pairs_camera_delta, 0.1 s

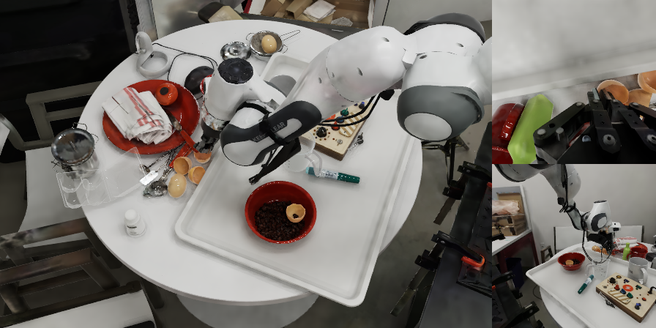R -96 -41 1384, -22 43 88, -59 66 -47, 4. Camera 1148, -1 -57 -82

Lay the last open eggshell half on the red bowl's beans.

position x=+12 y=-30 z=+7 rotation rx=+0.0 ry=+0.5 rz=-0.8 grip=-4
